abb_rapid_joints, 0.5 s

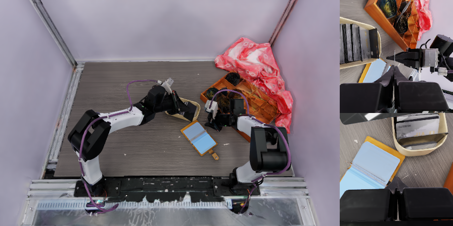R joints -1 88 38 -10 -49 -53, 298 -198 38, 33 75 -57, 91 -41 -2, 0. L joints -41 108 66 16 19 -54, 334 -99 136, 42 -81 -41, -23 -53 82, 1. Camera -158 -29 966, 49 1 -87, -1 -100 -2
T_ROB_R: MoveAbsJ [-0.7,88.4,37.9,-10.1,-49.3,-52.5], vmax, fine, tool0;
T_ROB_R: g_MoveTo 0.0;
T_ROB_L: MoveAbsJ [-41.4,107.9,66.3,16.0,19.1,-54.2], vmax, fine, tool0;
T_ROB_L: g_MoveTo 0.5;

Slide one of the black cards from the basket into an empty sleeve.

T_ROB_L: MoveAbsJ [-41.0,108.4,66.2,16.7,19.2,-54.4], vmax, fine, tool0;
T_ROB_L: g_MoveTo 0.0;
